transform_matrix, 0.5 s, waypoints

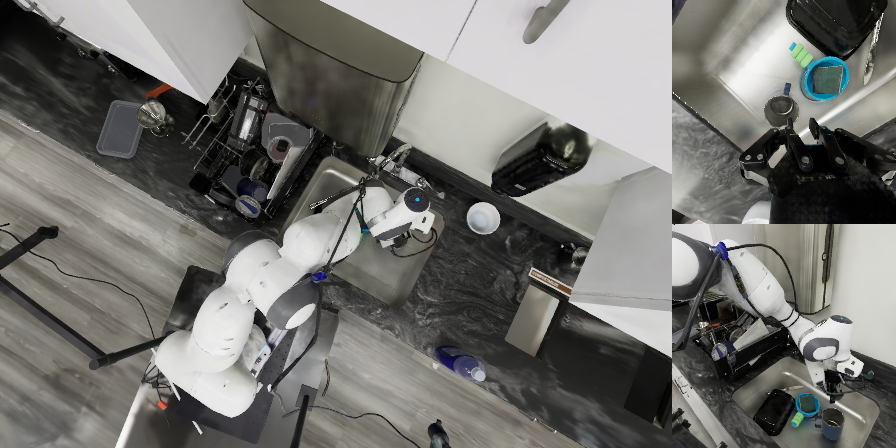R 554 -372 174, -2 -2 -100, 79 61 -3, 35. Camera 304 -224 1346, 16 5 -99, 31 -95 0
matrix: -0.609 0.793 -0.025 0.554 0.793 0.608 -0.024 -0.372 -0.004 -0.034 -0.999 0.174; gripper: 0.035

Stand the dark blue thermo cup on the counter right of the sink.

matrix: -0.620 0.784 0.000 0.559 0.784 0.620 0.001 -0.370 0.001 0.000 -1.000 0.083
